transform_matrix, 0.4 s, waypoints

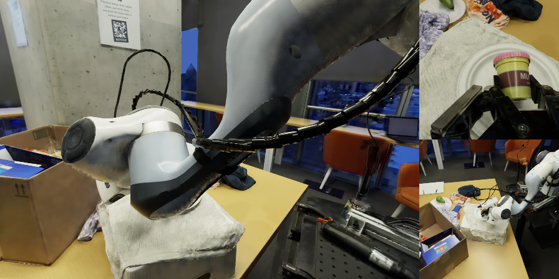R 693 119 201, 18 -75 -64, -97 -24 0, 41. Camera 328 518 516, 49 -82 -30, -85 -52 4
matrix: 0.154 -0.972 0.179 0.693 -0.619 -0.237 -0.749 0.119 0.770 0.005 -0.638 0.201; gripper: 0.041

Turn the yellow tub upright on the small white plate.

matrix: 0.156 -0.971 0.179 0.691 -0.634 -0.237 -0.736 0.118 0.758 0.001 -0.653 0.178; gripper: 0.001
